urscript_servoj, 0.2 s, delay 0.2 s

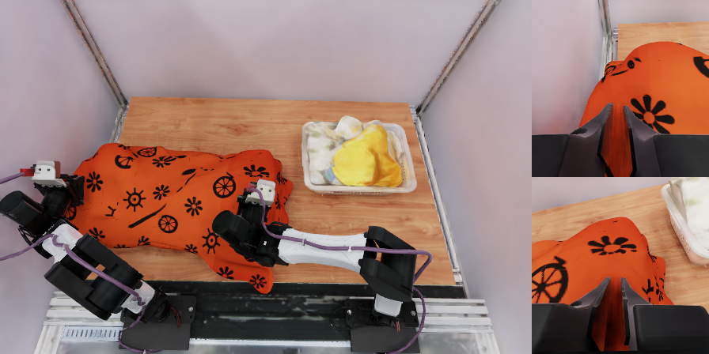R joints 72 105 71 -1 74 42, 283 50 183, 98 -10 -17, -12 -98 -14, 13. L joints 57 81 41 22 55 16, 314 540 184, 98 1 -19, 0 -100 -2, 14. Camera -111 28 985, 48 -1 -88, 1 -100 2
servoj([1.2581, 1.8370, 1.2409, -0.0204, 1.2979, 0.7397]) # right
rq_move(217) # right
servoj([0.9910, 1.4191, 0.7225, 0.3814, 0.9650, 0.2811]) # left
rq_move(215) # left

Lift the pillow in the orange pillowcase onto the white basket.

servoj([1.2423, 1.7554, 1.3402, -0.1375, 1.2657, 0.7415]) # right
rq_move(255) # right
servoj([0.9618, 1.3192, 0.8878, 0.1904, 0.9432, 0.2595]) # left
rq_move(255) # left
